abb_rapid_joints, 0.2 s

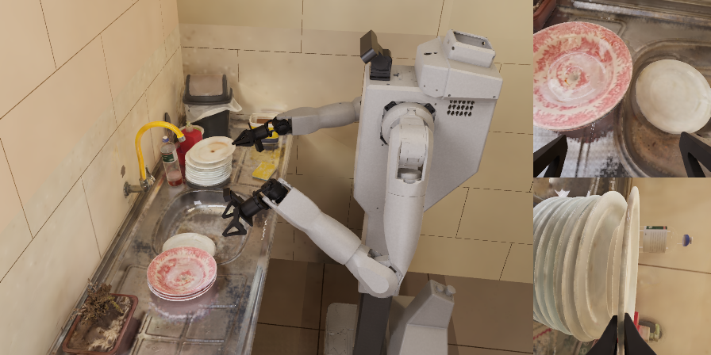R joints -2 -53 18 105 40 0 14, 632 -305 160, 88 37 -30, 28 12 95, 5. L joints 0 20 -11 -123 60 54 -59, 558 240 171, 76 15 -63, 20 -98 1, 89. Torso joints -161. Base. Head 0 44. Camera 228 1598 1315, 12 -82 -56, -99 -14 0
T_ROB_R: MoveAbsJ [-1.7,-53.3,17.8,104.7,39.6,0.1,14.0], vmax, fine, tool0;
T_ROB_R: g_MoveTo 5.3;
T_ROB_L: MoveAbsJ [-0.3,20.3,-11.0,-122.9,59.8,54.2,-59.4], vmax, fine, tool0;
T_ROB_L: g_MoveTo 89.1;
Set_torso [-161.1];
Set_base [0.0,0.0,0.0];
Set_head [0.0,44.3];

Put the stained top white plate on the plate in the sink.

T_ROB_R: MoveAbsJ [-1.1,-53.6,17.0,105.4,39.5,-0.1,13.0], vmax, fine, tool0;
T_ROB_R: g_MoveTo 0.0;
